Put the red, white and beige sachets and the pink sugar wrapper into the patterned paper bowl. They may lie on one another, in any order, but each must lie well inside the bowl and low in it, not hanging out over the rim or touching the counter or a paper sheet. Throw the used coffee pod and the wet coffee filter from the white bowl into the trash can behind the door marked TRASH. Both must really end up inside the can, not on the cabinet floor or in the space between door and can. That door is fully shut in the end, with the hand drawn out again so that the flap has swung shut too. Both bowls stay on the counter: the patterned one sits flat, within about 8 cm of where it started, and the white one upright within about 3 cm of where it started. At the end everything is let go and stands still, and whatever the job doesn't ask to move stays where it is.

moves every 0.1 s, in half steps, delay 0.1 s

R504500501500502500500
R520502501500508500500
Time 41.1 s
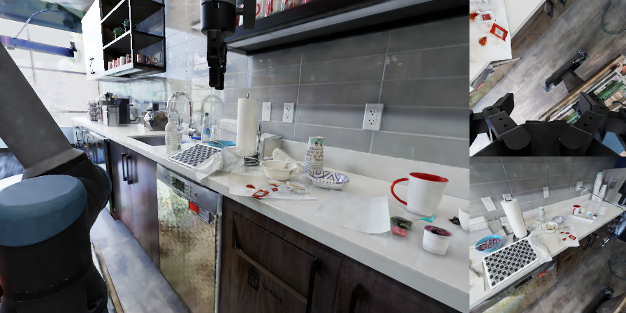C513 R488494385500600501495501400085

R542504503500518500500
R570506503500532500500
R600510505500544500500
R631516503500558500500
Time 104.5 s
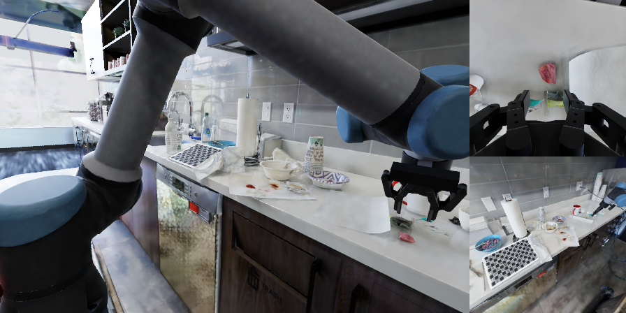C513 R601557369528589535422500563045

R503550508509488495500
R500554502504494499500
R498556500
R498558498
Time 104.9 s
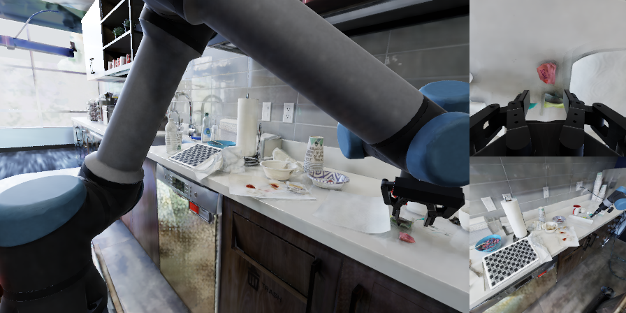C513 R601562370529587539419500559045

R498558498
R498552498
R496544498
R496536498
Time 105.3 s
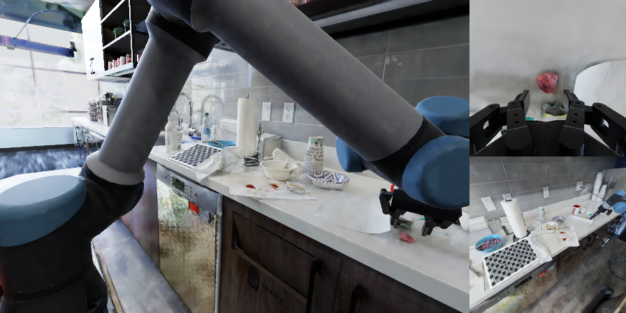C513 R601568370529587539419500559045

R496526498
R496520498
R496514498500500500460
R496512498500500500460
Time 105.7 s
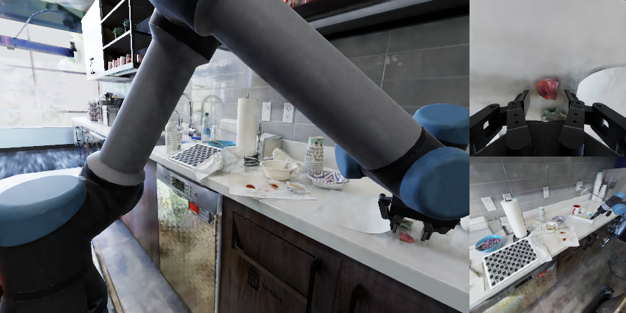C513 R601570370529587539419500559045

R496510498500500500460
R498510498
R498508500500500502468
R498508500500500502471
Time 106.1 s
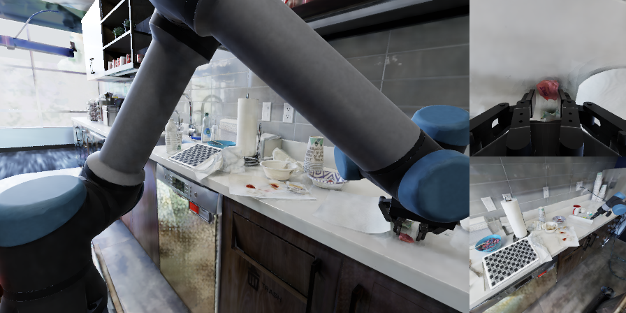C513 R601570370529587539419501559029

R498508500500500502471
R498506500500500502471
R498506500
R498506500
R498506500
R498506500
R491500491
R484496482
R479490473
R474484468
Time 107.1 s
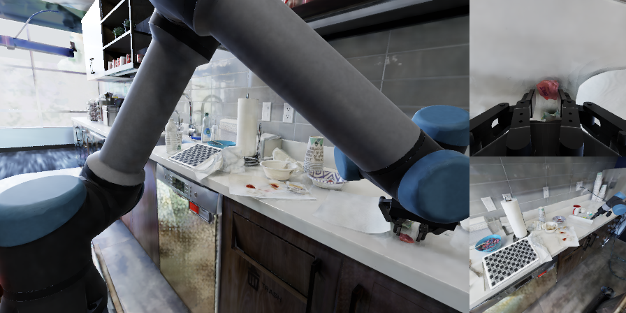C513 R601570369529587539419500559029

R472480466
R478480471
R471446462
R465414455
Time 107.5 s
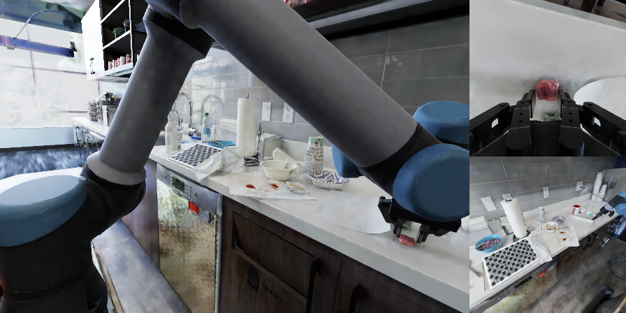C513 R598568365528587539419500559029

R471400462
R478396471
R486420484
R493444491
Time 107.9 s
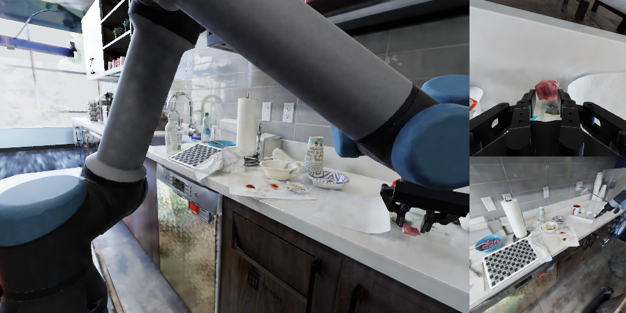C513 R594558360528588539419500559029

R499464496
R500478498
R500486498
R502490498
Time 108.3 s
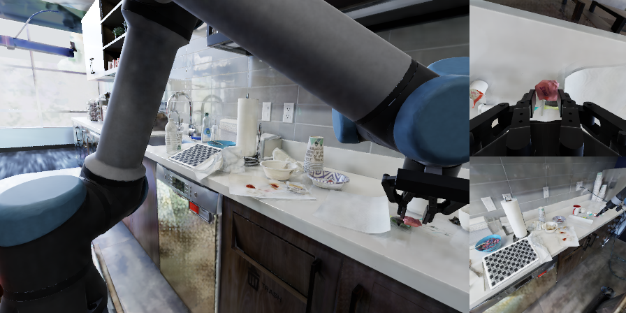C513 R594554360528588539419500559029

R502494500
hold
hold
hold
